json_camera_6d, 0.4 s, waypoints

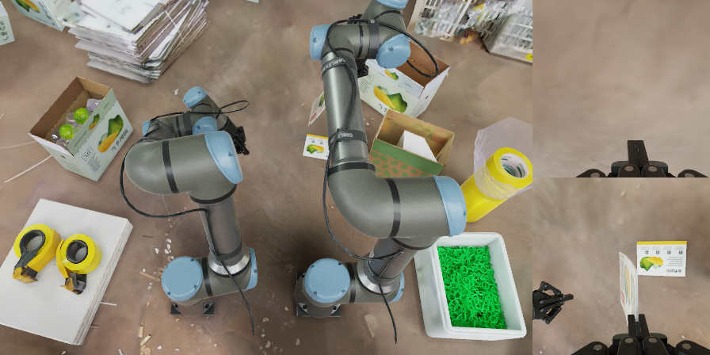R 216 -292 1133, -23 40 89, 95 29 11, 2. L -78 -96 1413, 48 52 70, 28 -85 44, 1. Camera 1269, -1 -46 -89
{"right": {"position": [0.216, -0.292, 1.133], "rotation": [0.212, -0.868, 0.450, 0.950, 0.291, 0.114], "gripper": 0.002}, "left": {"position": [-0.078, -0.096, 1.413], "rotation": [-0.829, 0.018, 0.558, 0.278, -0.854, 0.439], "gripper": 0.001}}

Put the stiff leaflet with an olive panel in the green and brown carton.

{"right": {"position": [0.349, -0.279, 1.093], "rotation": [0.377, -0.822, 0.427, 0.923, 0.375, -0.092], "gripper": 0.000}, "left": {"position": [-0.078, -0.096, 1.413], "rotation": [-0.829, 0.017, 0.558, 0.278, -0.855, 0.439], "gripper": 0.000}}
